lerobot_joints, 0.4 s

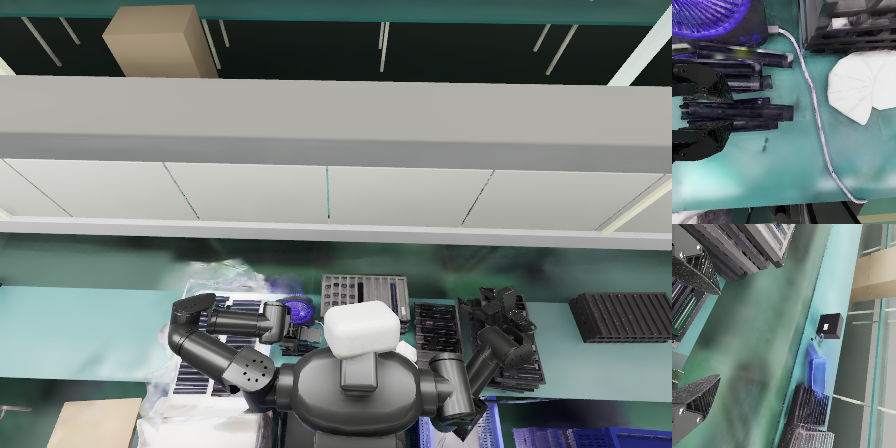R joints 4 -9 -46 -130 31 47 93, 374 -439 240, 74 33 -59, 41 -91 1, 92. L joints -78 65 -120 -143 36 63 -12, 199 207 41, -2 -14 -99, -100 8 1, 20. Camera -89 41 1417, 54 2 -84, 3 -100 0
{"right_j1.pos": 4.5, "right_j2.pos": -8.5, "right_j3.pos": -46.3, "right_j4.pos": -129.7, "right_j5.pos": 30.7, "right_j6.pos": 46.7, "right_j7.pos": 93.4, "right_grip.pos": 100, "left_j1.pos": -78.4, "left_j2.pos": 65.3, "left_j3.pos": -120.1, "left_j4.pos": -143.1, "left_j5.pos": 36.1, "left_j6.pos": 63.3, "left_j7.pos": -11.9, "left_grip.pos": 22}

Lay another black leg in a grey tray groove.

{"right_j1.pos": 4.5, "right_j2.pos": -8.5, "right_j3.pos": -46.3, "right_j4.pos": -129.7, "right_j5.pos": 30.7, "right_j6.pos": 46.7, "right_j7.pos": 93.4, "right_grip.pos": 100, "left_j1.pos": -81.2, "left_j2.pos": 67.3, "left_j3.pos": -118.9, "left_j4.pos": -146.8, "left_j5.pos": 37.5, "left_j6.pos": 65.6, "left_j7.pos": -13.5, "left_grip.pos": 8}
